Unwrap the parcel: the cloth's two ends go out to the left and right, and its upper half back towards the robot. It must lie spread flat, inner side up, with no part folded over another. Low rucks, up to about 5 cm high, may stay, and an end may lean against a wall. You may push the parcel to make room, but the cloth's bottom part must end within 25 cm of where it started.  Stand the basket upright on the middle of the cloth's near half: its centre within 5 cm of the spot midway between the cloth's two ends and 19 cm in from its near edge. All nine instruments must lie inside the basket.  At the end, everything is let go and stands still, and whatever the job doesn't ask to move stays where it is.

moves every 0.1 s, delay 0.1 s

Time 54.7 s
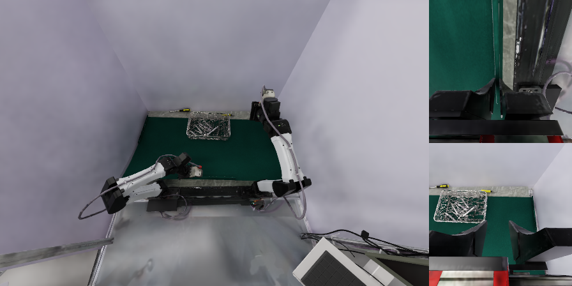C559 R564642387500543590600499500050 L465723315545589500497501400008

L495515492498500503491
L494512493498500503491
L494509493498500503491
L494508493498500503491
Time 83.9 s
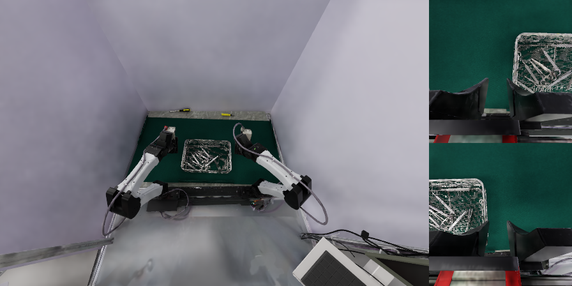C559 R549698356504575567600501494041 L436701359499574568600503498041

R498500500 L503495499
R498500501 L502496500
hold
hold
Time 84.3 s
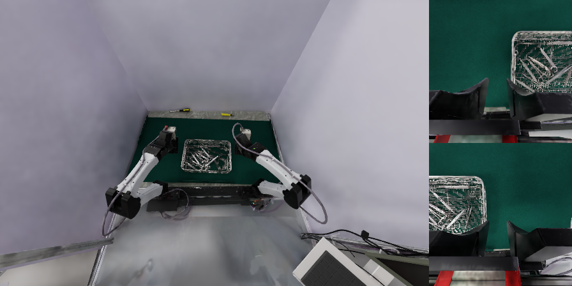C559 R548698356503576565600499496041 L438700358503575566600501495041

hold
hold
hold
hold
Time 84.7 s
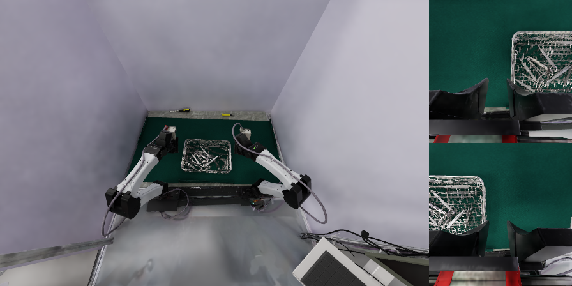C559 R548698356503576565600499497041 L438700358503575566600501495041

hold
hold
hold
hold
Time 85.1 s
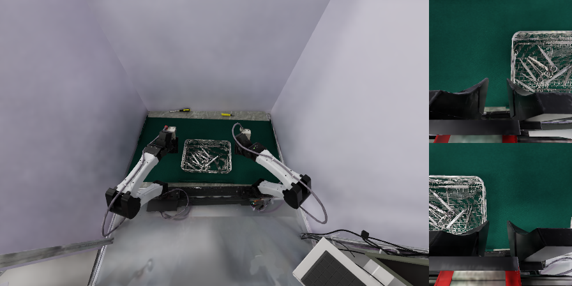C559 R548698356503576565600499497041 L438700358503575567600501495041

hold
hold
hold
hold
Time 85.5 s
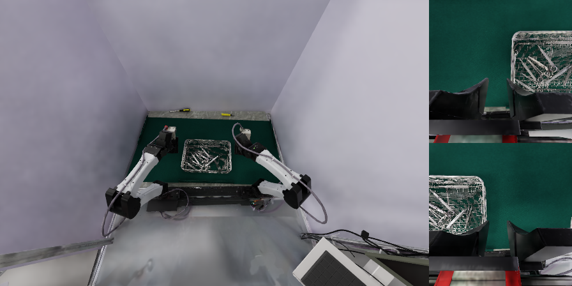C559 R548698356503576565600499497041 L438700358503575567600501495041

done
